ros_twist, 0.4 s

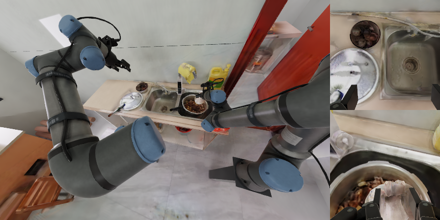R 518 -76 113, 69 24 -68, 32 -95 -1, 37. L 367 464 431, 49 2 -87, 2 -100 -1, 87. Camera -116 -3 746, 53 26 -80, 26 -96 -14

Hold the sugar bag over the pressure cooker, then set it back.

right_twist: {linear: {x: -0.143, y: -0.276, z: -0.003}, angular: {x: -0.10, y: 0.44, z: -0.45}}
right_gripper: {position: 0.000}
left_twist: {linear: {x: 0.000, y: 0.000, z: 0.000}, angular: {x: 0.00, y: 0.00, z: 0.00}}
left_gripper: {position: 0.087}
